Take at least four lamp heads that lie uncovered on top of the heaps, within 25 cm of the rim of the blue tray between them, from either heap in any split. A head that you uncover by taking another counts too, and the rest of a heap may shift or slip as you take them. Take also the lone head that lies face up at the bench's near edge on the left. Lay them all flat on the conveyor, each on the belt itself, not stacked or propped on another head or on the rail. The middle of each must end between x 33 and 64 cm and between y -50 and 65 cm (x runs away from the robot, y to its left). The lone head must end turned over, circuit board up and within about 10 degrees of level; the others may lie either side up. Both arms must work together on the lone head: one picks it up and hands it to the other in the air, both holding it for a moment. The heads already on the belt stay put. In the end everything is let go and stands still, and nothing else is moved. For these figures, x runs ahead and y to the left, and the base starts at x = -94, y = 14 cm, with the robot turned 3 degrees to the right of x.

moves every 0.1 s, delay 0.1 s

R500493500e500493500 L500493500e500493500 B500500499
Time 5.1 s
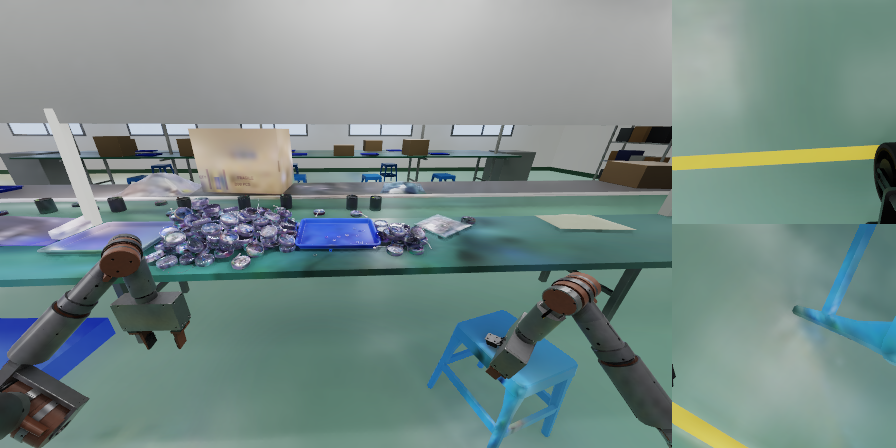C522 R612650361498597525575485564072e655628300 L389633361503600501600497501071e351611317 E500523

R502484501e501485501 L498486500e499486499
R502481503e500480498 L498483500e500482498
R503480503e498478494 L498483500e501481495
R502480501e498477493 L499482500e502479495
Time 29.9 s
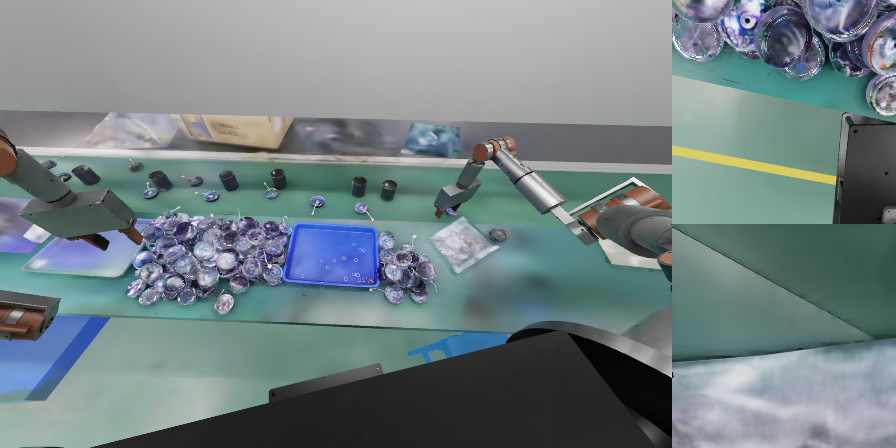C551 R610673401502600506591496540073e647606330 L366622331503600501598497520071e337602281 E489552

R451490456498512501500
R450489457499512501500
R450489457499512501500e478523494
R450490456499512502500e472525494
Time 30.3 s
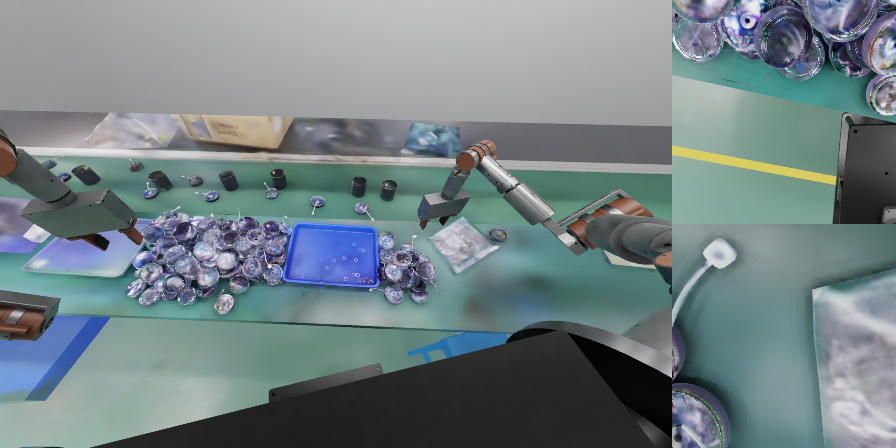C551 R589668382501600503598498522073e642612327 L366622331503600501598497520071e337602281 E489552

R449490456499512502500
R452491458499511501500
R453492461499511502500
R466498472499508502500
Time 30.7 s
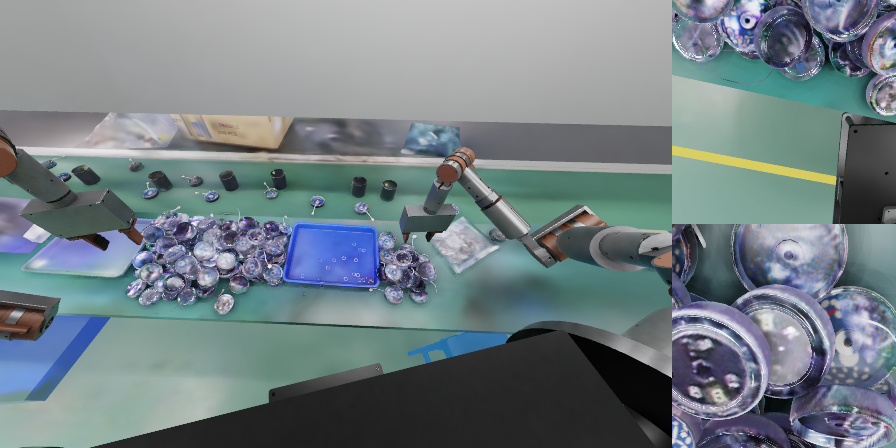C551 R569665363500600501600500503073e630621325 L366622331503600501598497520071e337602281 E489552

R477504482499504501500
R490507491
R497507497
R500504500
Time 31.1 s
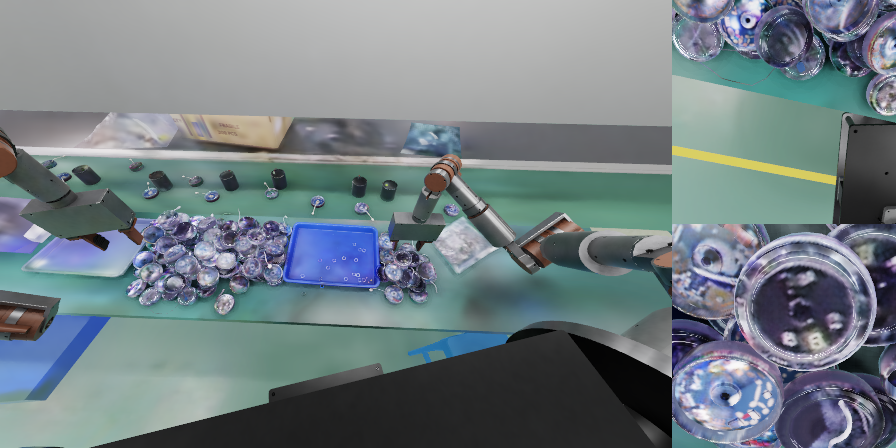C551 R561666356499600500600501497073e623626323 L366622331503600501598497520071e337602281 E489552

hold
hold
hold
R500503499
R501507497
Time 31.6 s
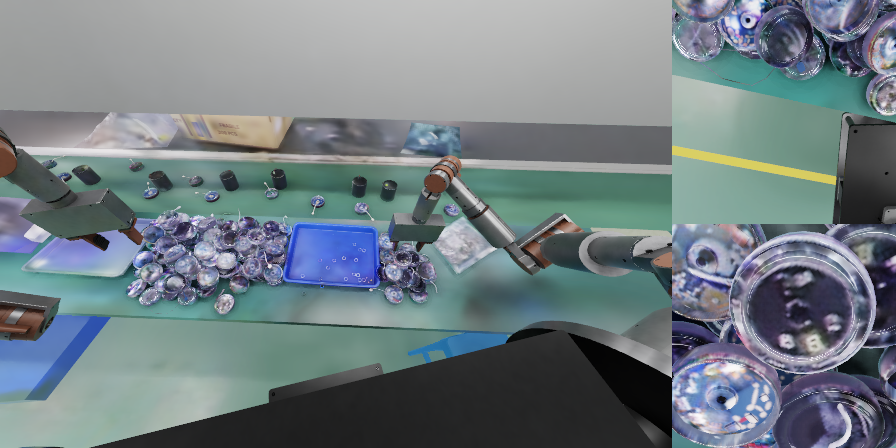C551 R561667356499600500600501497073e623626322 L366622331503600501598497520071e337602281 E489552

R501514495
R501519495
R502520495
R502519496
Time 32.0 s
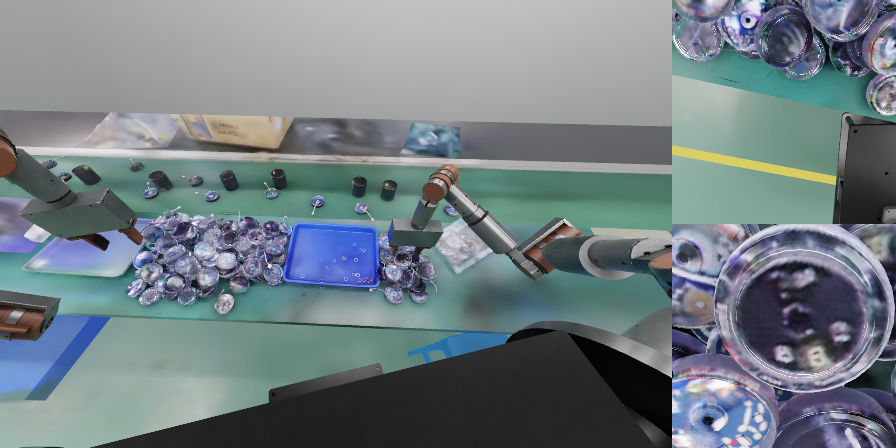C551 R561672355499600500600501497073e625628320 L366622331503600501598497520071e337602281 E489552

R501516498
R500514499
R500509500
R500505499
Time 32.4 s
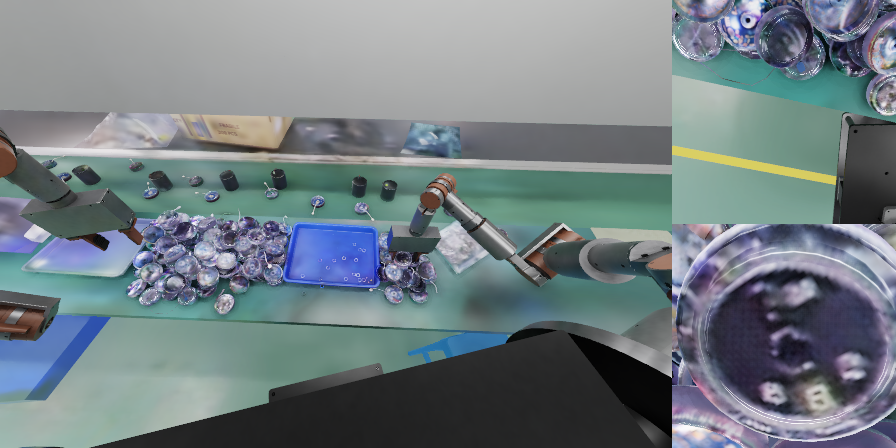C551 R562679354499600500600501497073e626629317 L366622331503600501598497520071e337602281 E489552

R500502499500500499460
R500501500500500499460
R500501500500500500460
R500500500500500500460
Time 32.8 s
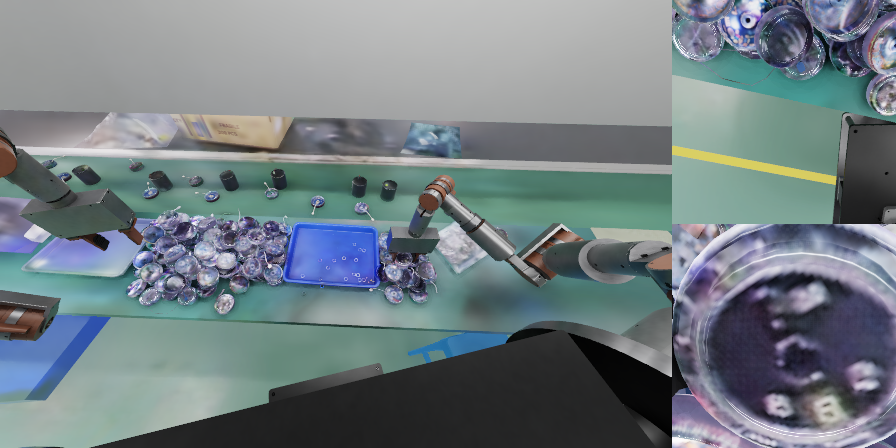C551 R562680354500600500600500497064e625630317 L366622331503600501598497520071e337602281 E489552

R500500500500500500460
hold
R500495500
R500490500
R501481502
R502473504500499500490
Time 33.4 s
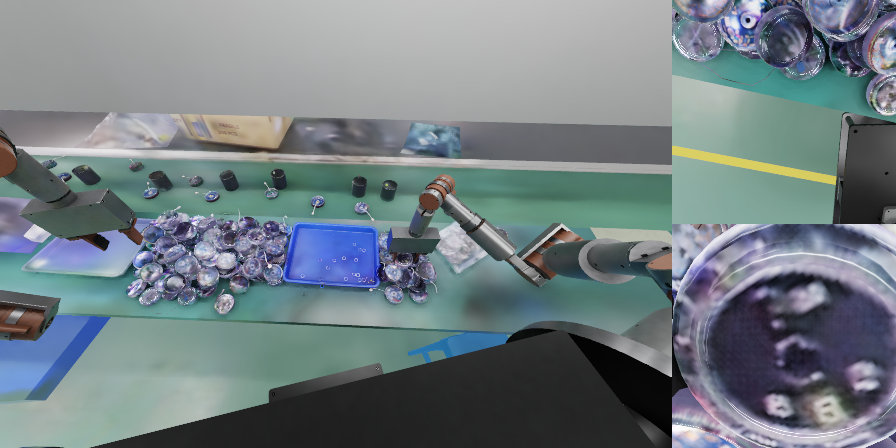C551 R562678354500600500600500497064e626629317 L366622331503600501598497520071e337602281 E489552

R511478517501493500490
R519485528502488500490
R530496540502484499490
R535503548501481499490
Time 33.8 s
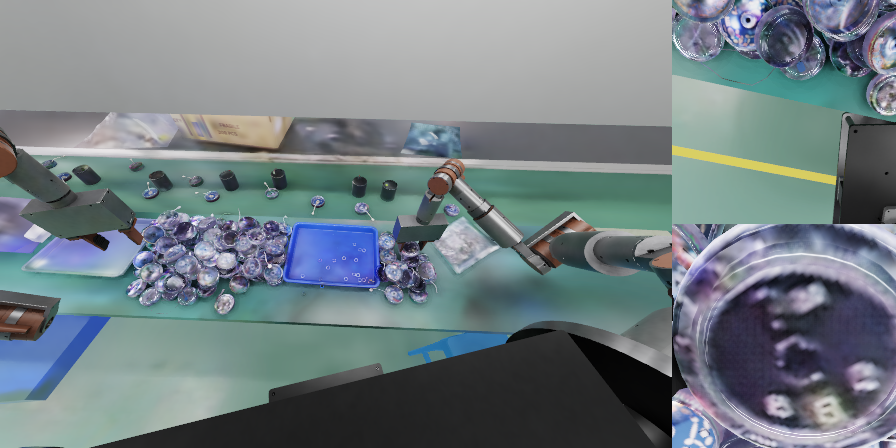C551 R566671359500600500600500507064e628624322 L366622331503600501598497520071e337602281 E489552

R539505551501480498490
R539505551502480499490
R539506551502480499490
R539506551502479499490
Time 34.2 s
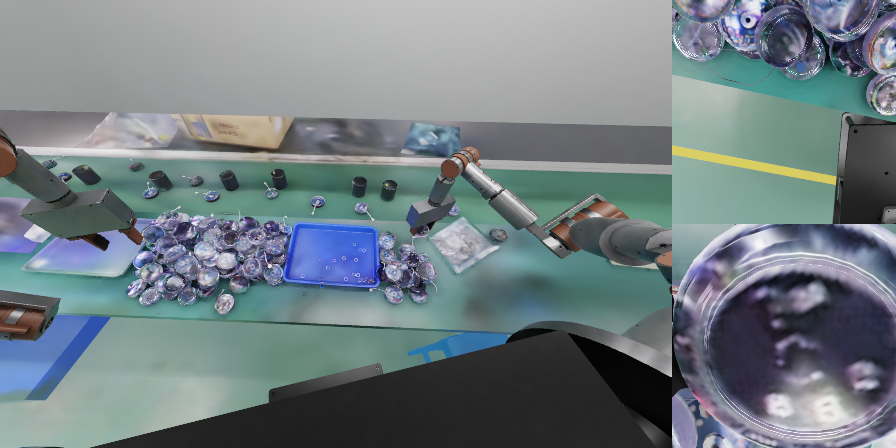C551 R581673381500600503592498538064e637615328 L366622331503600501598497520071e337602281 E489552

R538505551501480499490
R538505551501480498490
R534507547502482499490
R531509543501485500490
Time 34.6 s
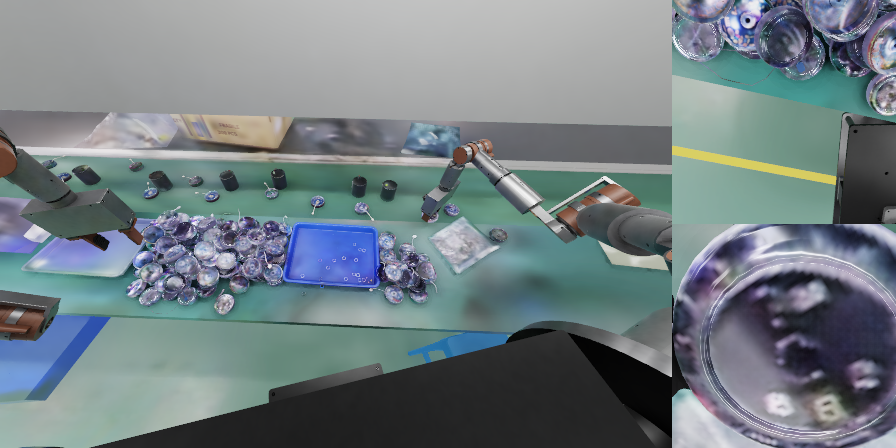C551 R599677405500600506573496569064e638607335 L366622331503600501598497520071e337602281 E489552

R524514534500492500490
R516517526501497500490
R510517515
R505515508
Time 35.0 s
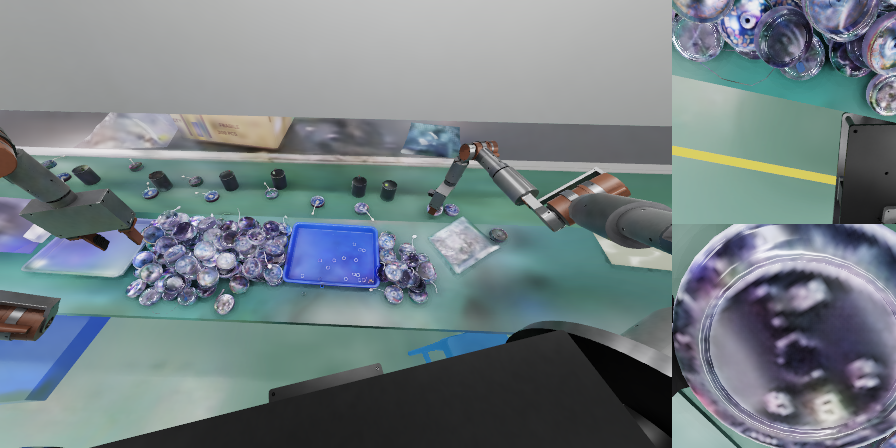C551 R609684418501600507564494577064e632603340 L366622331503600501598497520071e337602281 E489552

R501509504
R500504501
R500502500500500500514
R500502500500500500510
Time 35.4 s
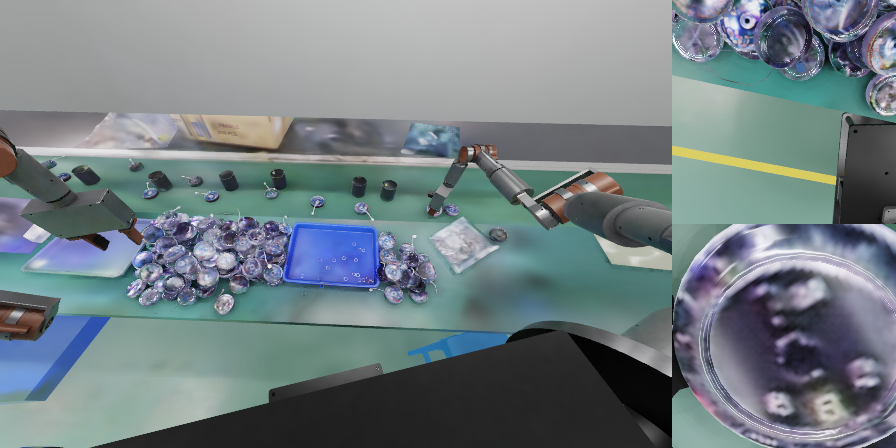C551 R610686420500600507564494577065e629603341 L366622331503600501598497520071e337602281 E489552

R499501500500500500506
hold
hold
hold
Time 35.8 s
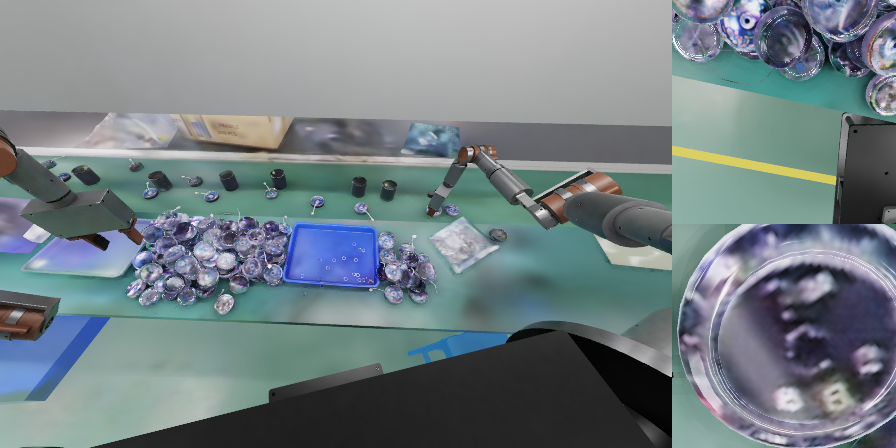C551 R609687420500600507564494577073e629603341 L366622331503600501598497520071e337602281 E489552

hold
R500494500
R500488500
R494480493
R489476485499498500500
R480481471499496500500
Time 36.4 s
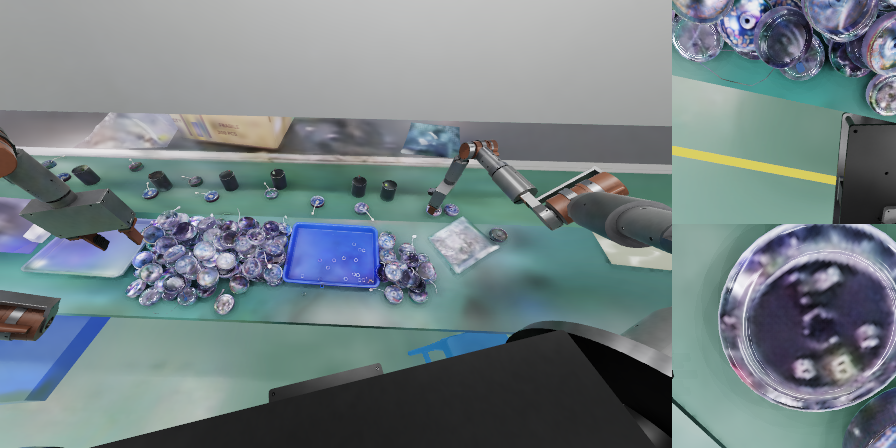C551 R608682419500600508564494577073e631603340 L366622331503600501598497520071e337602281 E489552

R470486460499496500500
R466490453499494499500
R464491451499494499500
R464492450498494500500
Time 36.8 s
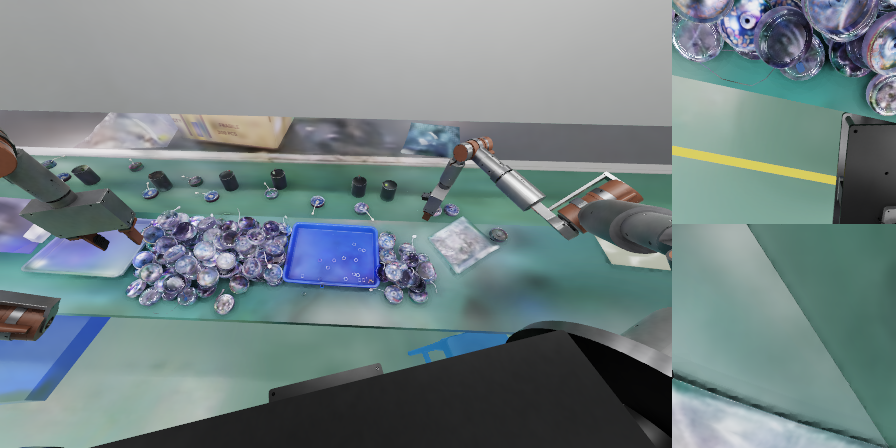C551 R594674402500600506558495581073e639606335 L366622331503600501598497520071e337602281 E489552

R463492450498494500500
R462492450499494500500
R461492450499494500500
R462491450499494500500
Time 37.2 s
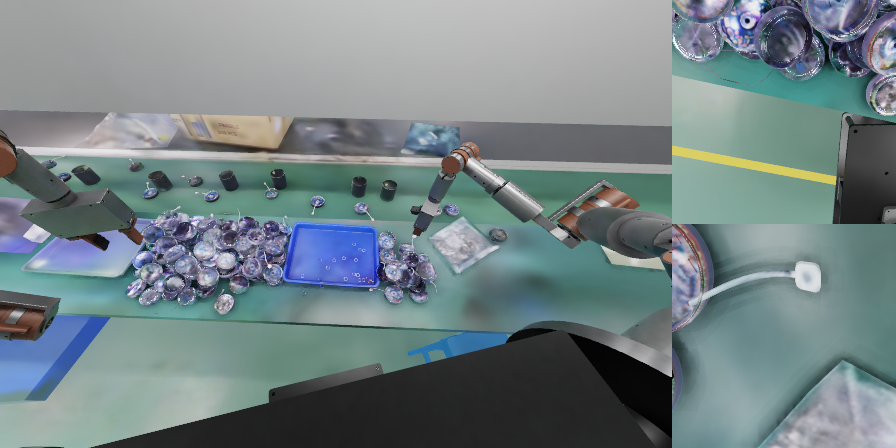C551 R579670380500600504552497586073e639610331 L366622331503600501598497520071e337602281 E489552

R461491451499494500500
R461491450498494500500e475519496
R460491450498494500500e470519495
R462493454499495501500
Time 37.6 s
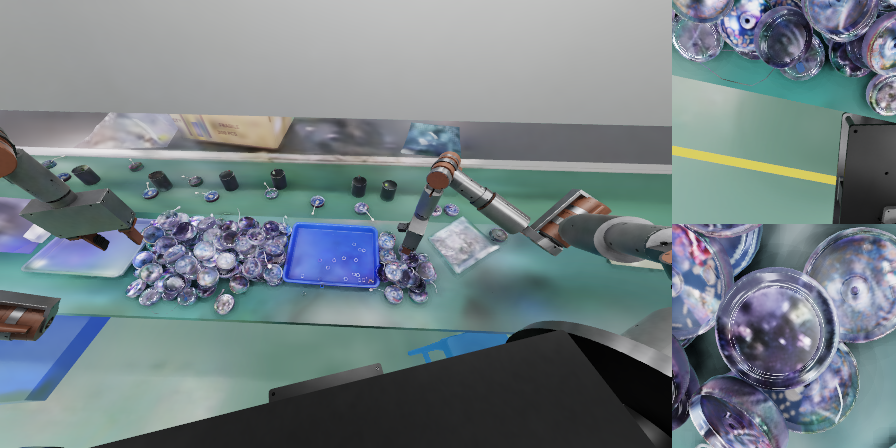C551 R563667358500600501544499590073e631616330 L366622331503600501598497520071e337602281 E489552

R465494457499495501500
R475500469499496500500
R484506481
R493507491
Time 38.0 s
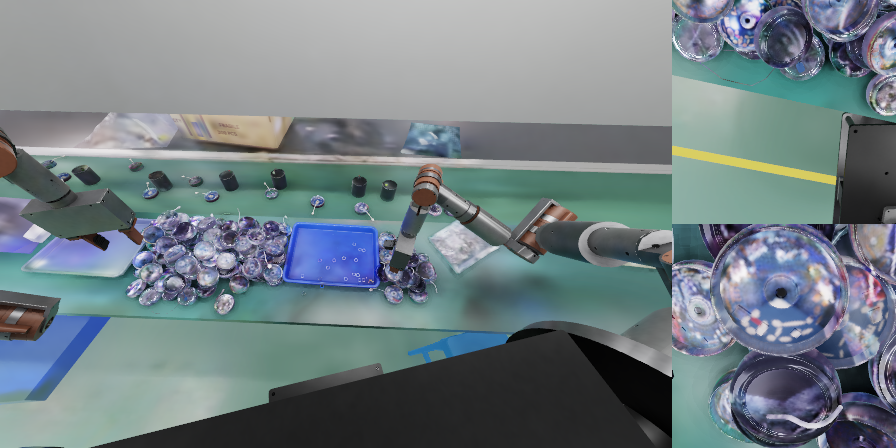C551 R551665343499600499539501592073e621621328 L366622331503600501598497520071e337602281 E489552

R498506497
R500503500
hold
hold
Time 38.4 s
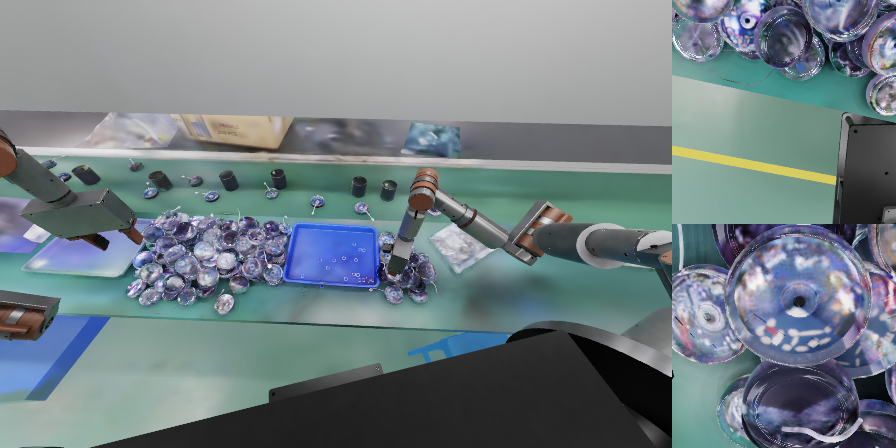C551 R549667342500600499539501592073e620623327 L366622331503600501598497520071e337602281 E489552

hold
R501504499
R502507499
R504513498
R505518499501499501500
R504520498
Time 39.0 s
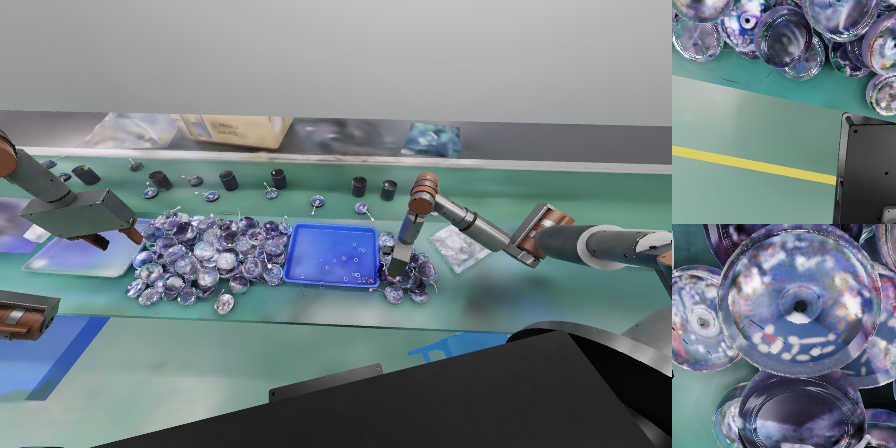C551 R550671341499600500539500592073e622624325 L366622331503600501598497520071e337602281 E489552

R503518498
R502515499
R501513499
R500508499
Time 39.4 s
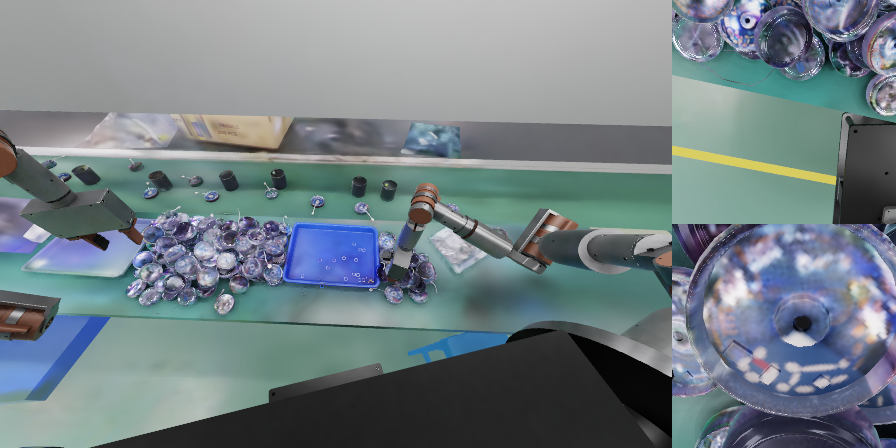C551 R551678341498600500538500592073e624625322 L366622331503600501598497520071e337602281 E489552

R500504500
R500502500500500500460
R500502500500500500460
R500501500500500500460
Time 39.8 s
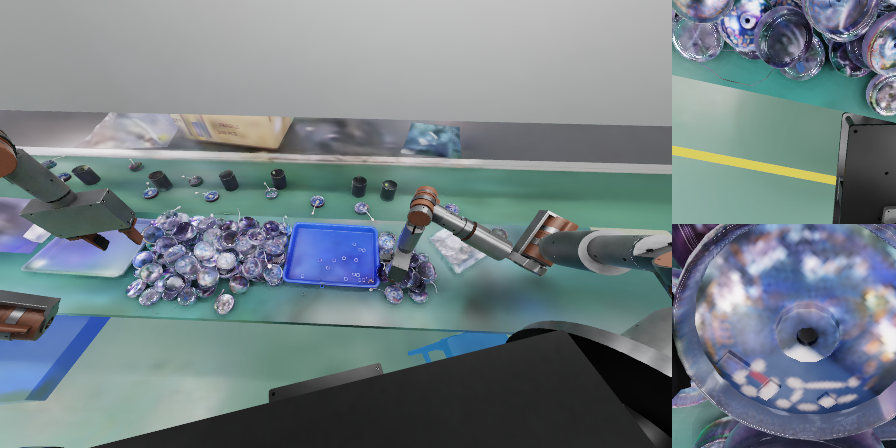C551 R551680341499600500538500592063e625626322 L366622331503600501598497520071e337602281 E489552

R500500500500500500460
R500500500500500500460e501496504
Re501496504
hold
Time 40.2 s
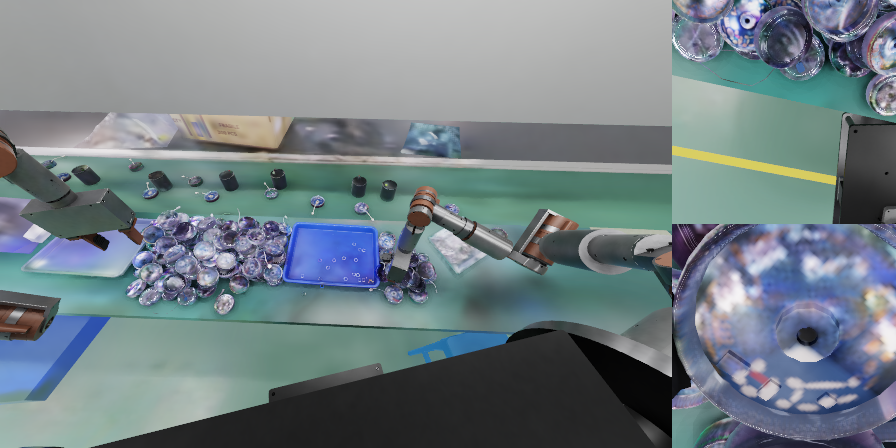C551 R551680341499600501538500592063e625625322 L366622331503600501598497520071e337602281 E489552

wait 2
R500495500
R500490500
R501482502
R501475503
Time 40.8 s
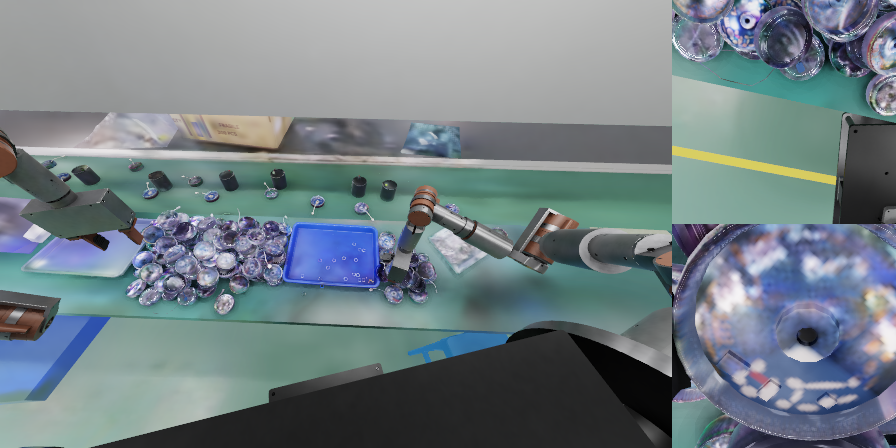C551 R551678341499600500538500593063e625624323 L366622331503600501598497520071e337602281 E489552

R506477515
R512483527
R520493541501501499490
R525501551
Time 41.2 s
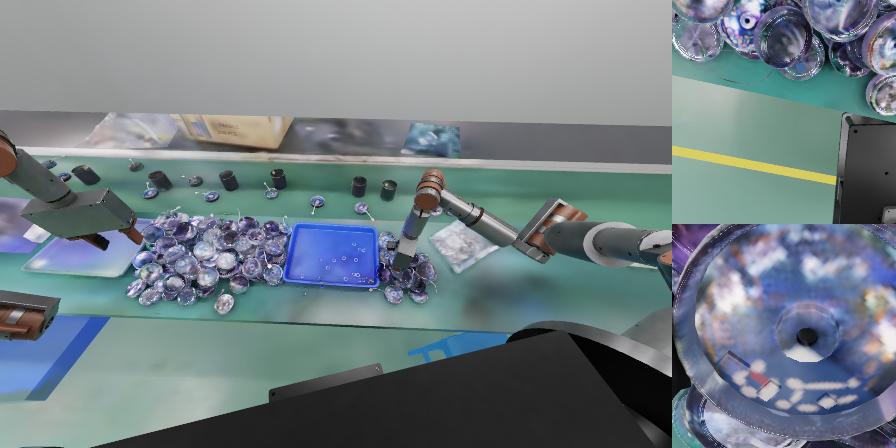C551 R555671348499600500538500593063e627620328 L366622331503600501598497520071e337602281 E489552

R528504555502501500490
R529504555
R529504554502501500490
R528504555
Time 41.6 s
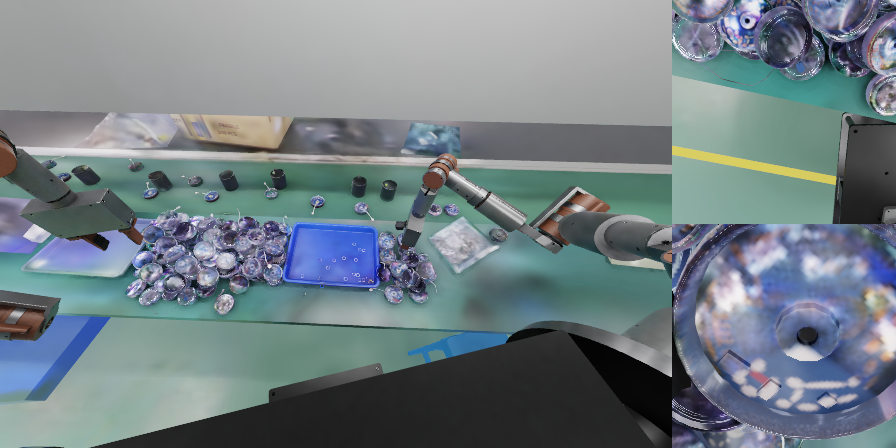C551 R565672368500600502538498592063e632614331 L366622331503600501598497520071e337602281 E489552

R528504555
R528504555501500499490
R527504555502500500490
R527504554
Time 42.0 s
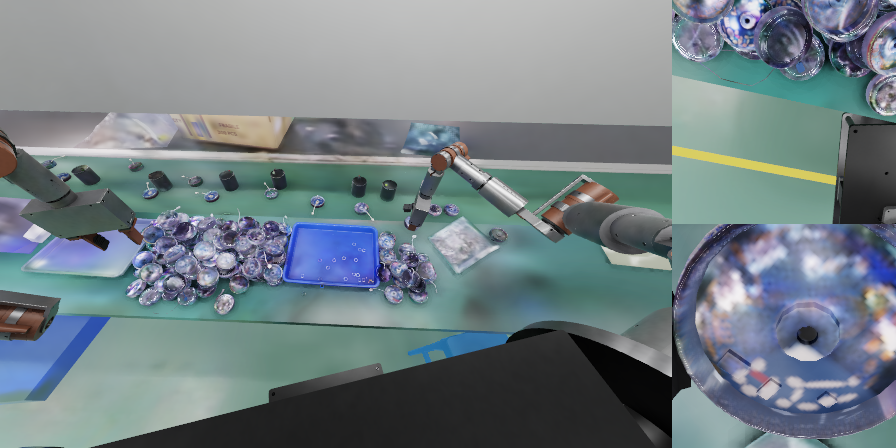C551 R578675394500600504538496593063e631608336 L366622331503600501598497520071e337602281 E489552

R524507549501501500490
R521509544
R515513533
R510517525
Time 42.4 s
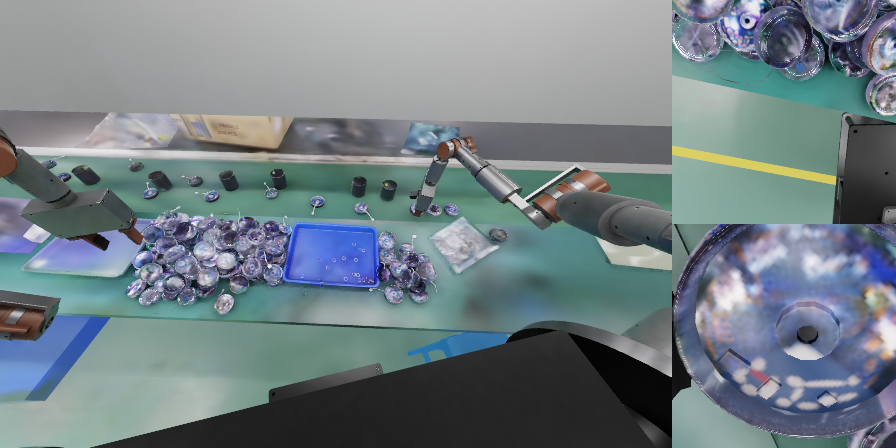C551 R589680414500600505538495592063e625603342 L366622331503600501598497520071e337602281 E489552

R505516515
R502513508
R501508503
R500504500
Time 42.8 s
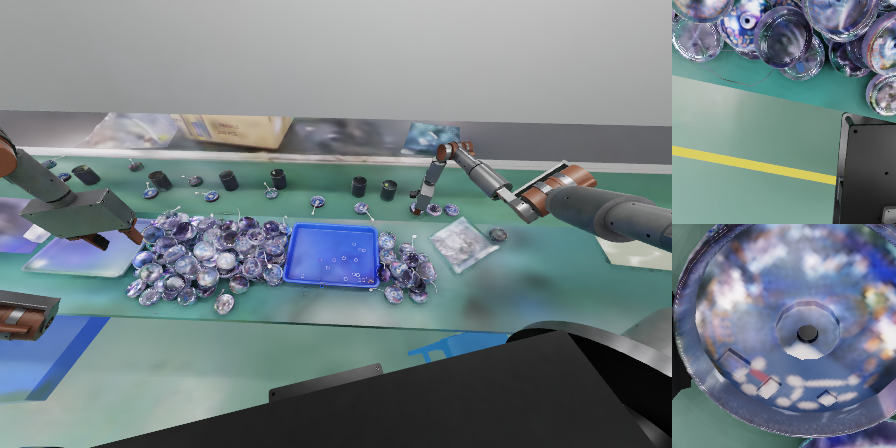C551 R591686420500600506538495592063e618602344 L366622331503600501598497520071e337602281 E489552

R500502500501500500514
R500502501501500500511
R501501500500500500507
hold
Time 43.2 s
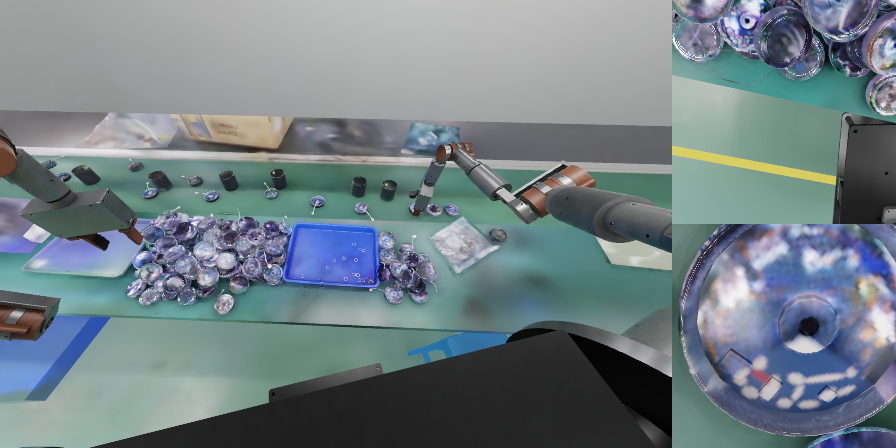C551 R591686421499600507538494592075e618602344 L366622331503600501598497520071e337602281 E489552

hold
hold
R499494500 L503503498500507500500
R499487500 L506507497500513500500
R497480490 L512514495500525501500e482489491
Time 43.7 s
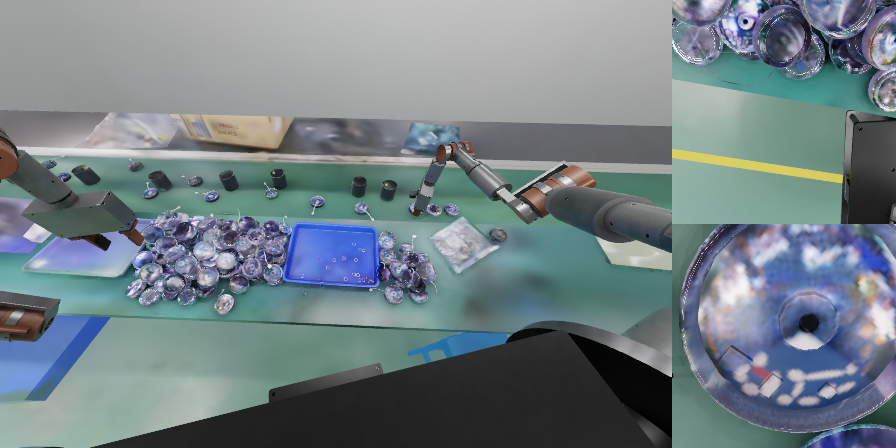C551 R591685421500600507538494592074e619602344 L367623331503600501599497513071e336602281 E489552

R494475480500498500500 L517520493500537501500e479487490
R490480464500495499500 L517524490499543502500
R486487449499495499500 L521526490500546501500
R484492441498494499500 L522527490500546501500
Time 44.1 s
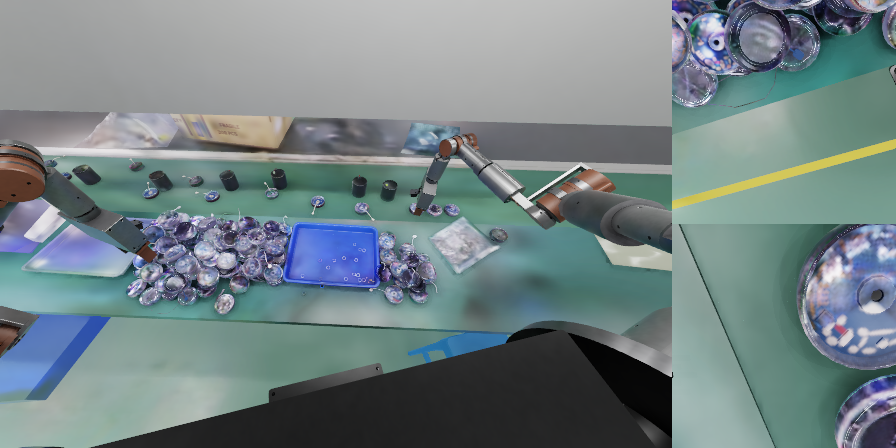C551 R586675410499600507535494593074e629604340 L374632328502600500590498457071e331599278 E489552

R483493440498493499500 L522527490500546501500
R482493439498493500500 L522527491500546501500
R482492439499493500500 L521527490500546501500
R482492438499493499500 L521526490500547501500
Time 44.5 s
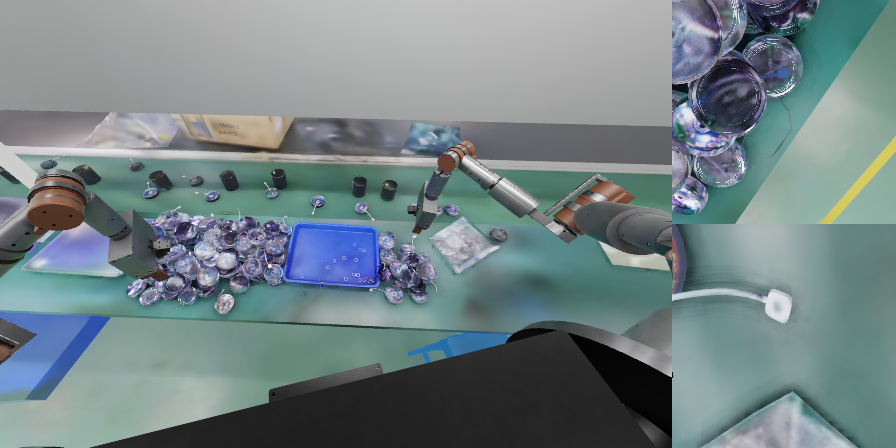C551 R578671384499600504526496596074e638608333 L384643325501600500540500408071e332602277 E489552

R481492438498493499500e504513487 L522526490500546501500
R480492439498493500500e499514488 L522527491500546501500
R479492439499493501500 L522527491499547501500e504501504
R481493442499494500500 L522526490499546500500e506503504
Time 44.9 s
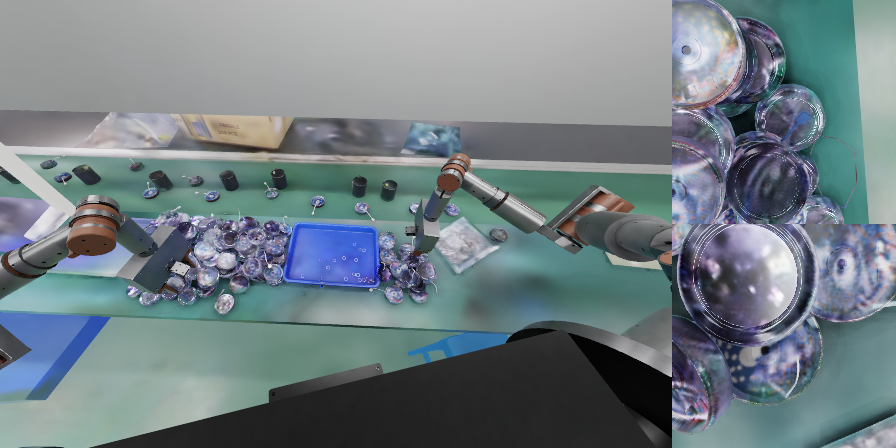C551 R570668358499600502517498599074e640612329 L393654321500600500470500405071e333604277 E489552

R482495445499494500500 L521526490500546500500
R486501461499495500500 L522526491500546500500
R491506475499497500500 L522526491500546500500
R496507488 L521526491500543500500e518522497
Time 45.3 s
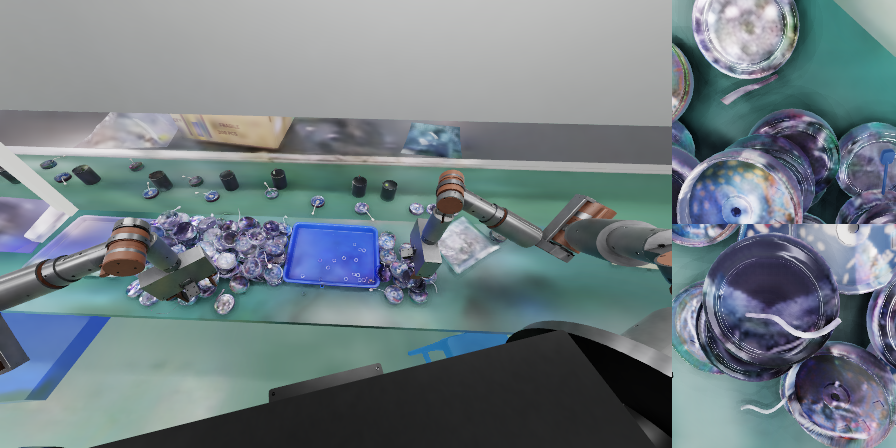C551 R563667338499600500509500600074e637617326 L403666317500600500415500448071e337606279 E489552

R499507496 L519525491500540501500e520527494
R500504500e503494503 L516523492499528500500
Re504492505 L509520496500517500500
L503513499500507500500e510519488
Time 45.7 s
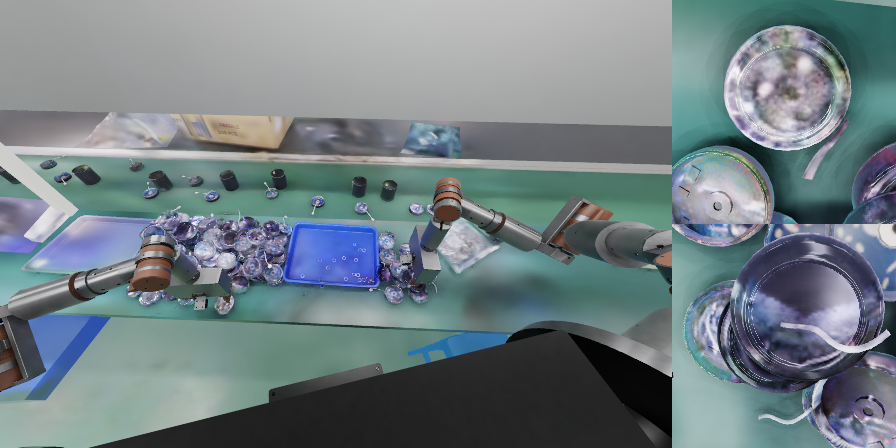C551 R563670335500600499508501600074e637618325 L409674315500600500400500493071e342612278 E489552

L500508499e512524484
L502504499
hold
hold
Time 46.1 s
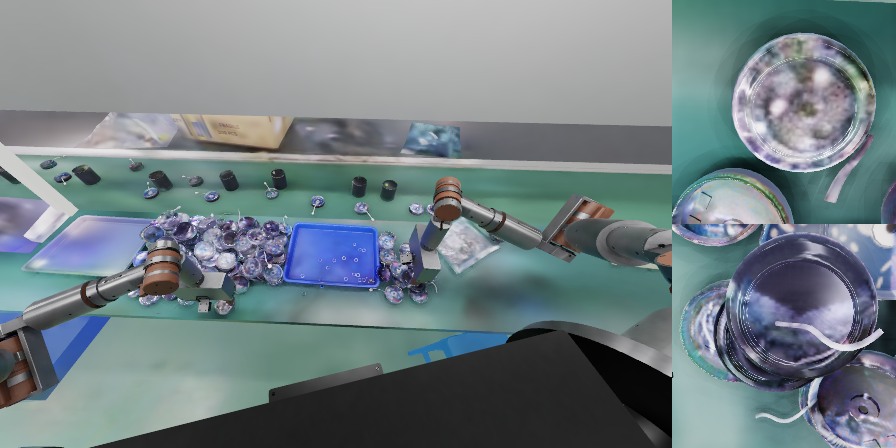C551 R563669336500600500508500600074e637617326 L411679314501600500400501500071e345619274 E489552

hold
R502503500 L499504501
R504506500 L498507502
R506513500 L496514504e506513488
R508518501 L495519506e508517485
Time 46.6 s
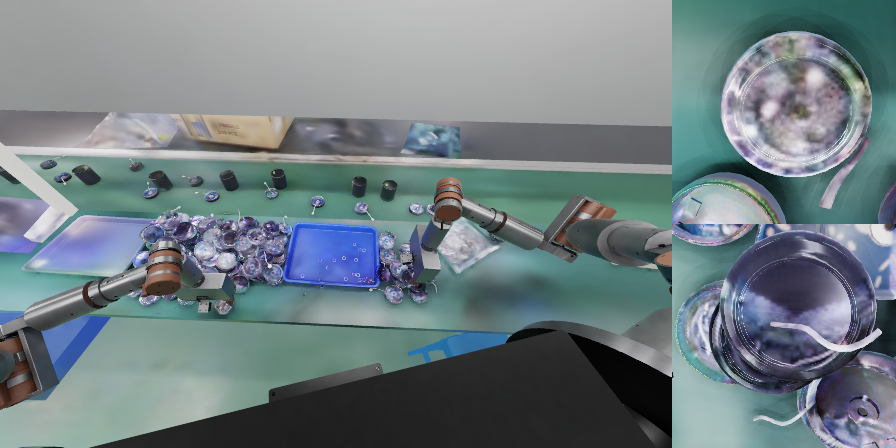C551 R564671336499600500509500600074e639616325 L410681315500600500400500500071e346620273 E489552

R507518500 L498520502
R505518500e507498497 L498518501
R502516499e505498499 L499516500
R502513499 L499514500e507511490
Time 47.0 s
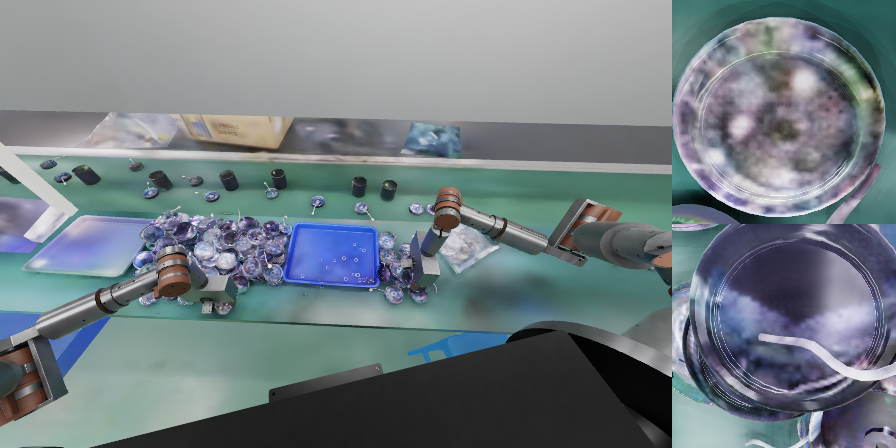C551 R566678336499600499509501600074e642617323 L408688316500600500400500500071e348624269 E489552

R500508500 L500508500e508512490
R500504500 L501504499
R500502500500499500460 L501502500500501500460
R500502500500499500460 L500502500500501500460
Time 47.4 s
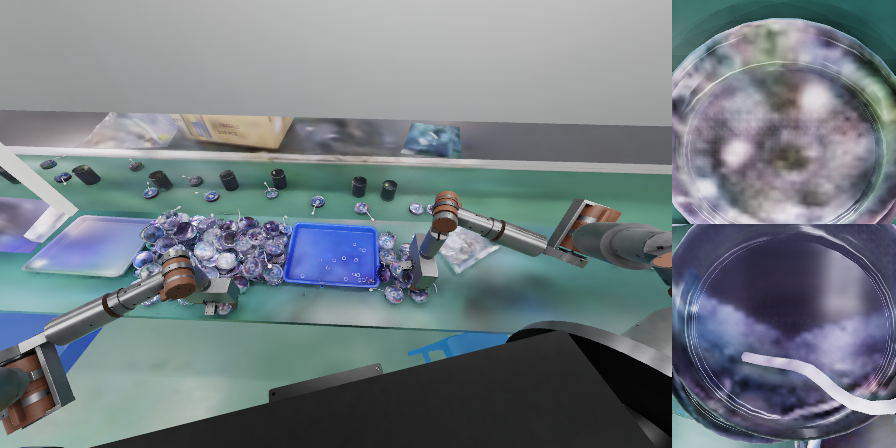C551 R566681337500600500509500600069e642617322 L409692317500600500400500500067e350627266 E489552

R500501500500500500460 L500501500500500500460e503504496
R501500500500500500460 L500500500500500500460e504504496
R500500500500500500460 L501500500500500500460
hold
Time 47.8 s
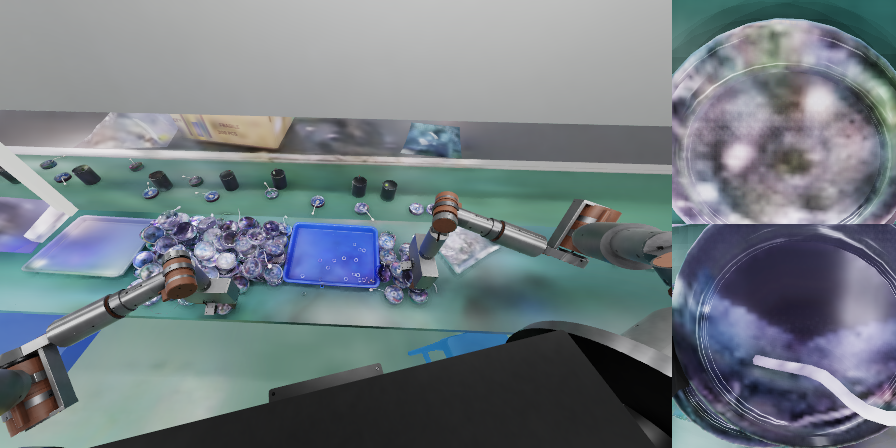C551 R566682337499600500508500600064e642617322 L409692317500600500400500501063e351628266 E489552

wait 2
R501495500 L500495500
R500490500 L500489500
R500481503 L503477500500499499490
R500473505 L507468501500499497490
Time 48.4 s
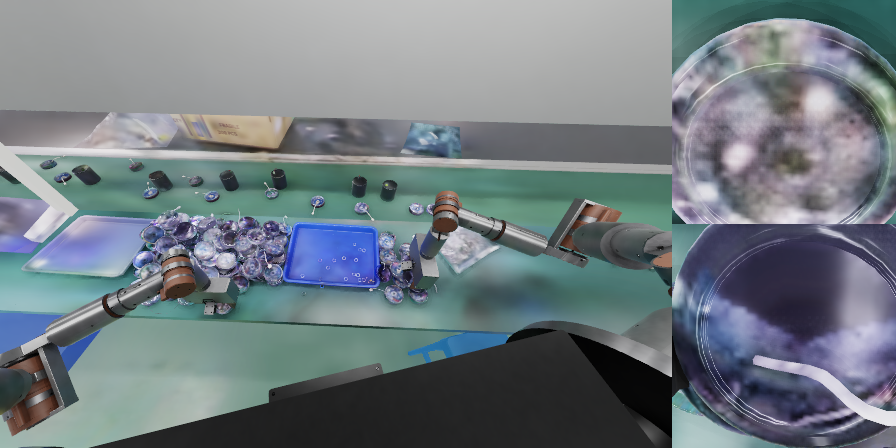C551 R566680336500600499508501600064e642616323 L409689316500600500400500501063e351628267 E489552

R501477522502503501490 L517460502500498493490
R502485537502505501490 L525454502499496490490
R504495552502507500490 L537457507499494485490
R503501562503508501490 L545463512498493482490
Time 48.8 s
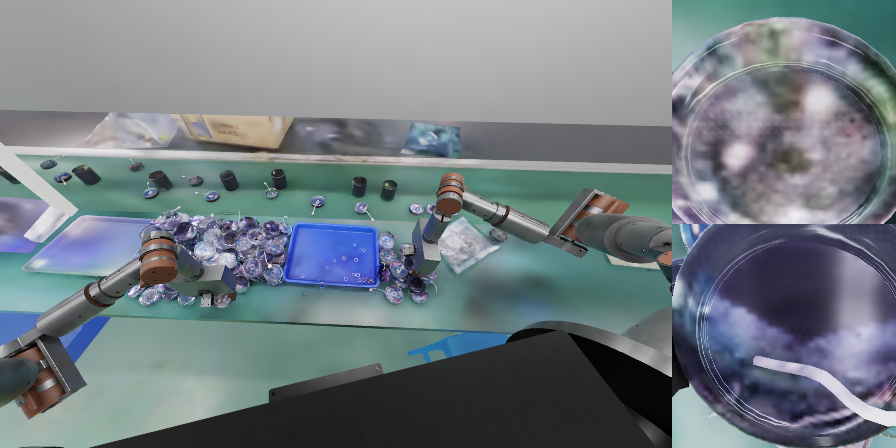C551 R567672347499600501513499599064e641612327 L417672317512599498401512496063e353626271 E489552

R504504564503508501490 L552472517497492479490
R504504564503508501490 L556477523497491476490
R504504565503509501490 L557481524497490475490e521508502
R504503565502509501490 L558482524497490476490e523509500
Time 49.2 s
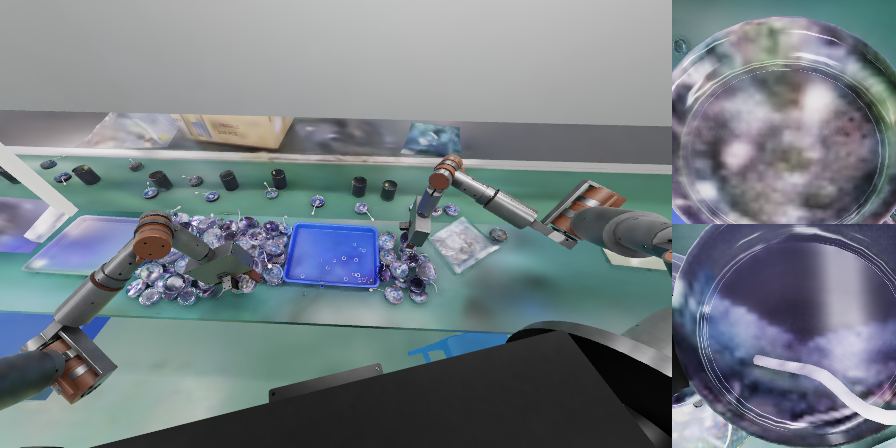C551 R569674374499600505525496597064e636610332 L439661324544590498411543482063e362629273 E489552

R503503565502508501490 L558482523496490476490
R502503565503508501490 L559482524496490475490
R502505560502507501490 L558482523496491475490
R502507556502506501490 L558482523497491475490
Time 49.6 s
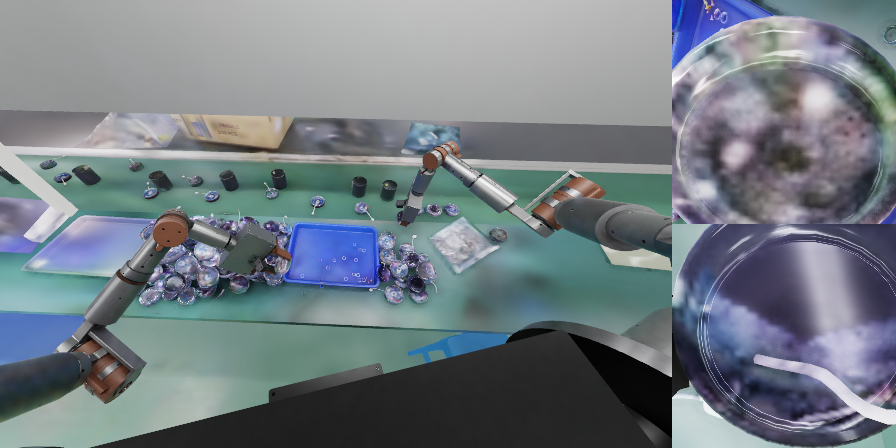C551 R571677402499600509537492593064e625607339 L464653335573568503436570468063e375634272 E489552

R500512544502504501490 L558482523497490475490
R500517532501502501490 L558482523496490475490
R499518519 L558482523495491475490
R499515511 L558482523496491475490e537501497
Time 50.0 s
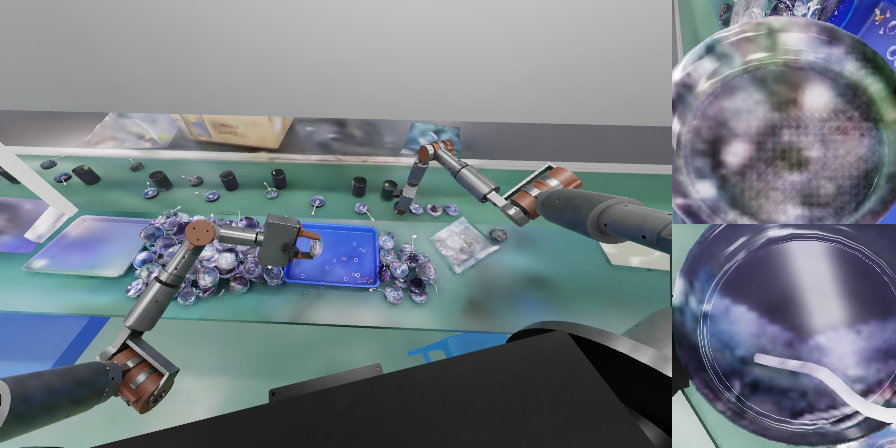C551 R572683419498599511542491590064e613604344 L489645346592537512471586458063e392638268 E489552

R499509505 L555483521496491477490e532498500
R499504501 L551485519496492479490
R500502500500500500514 L537488514497494484490
R500502500500500500510 L524491509498496489490e511494507
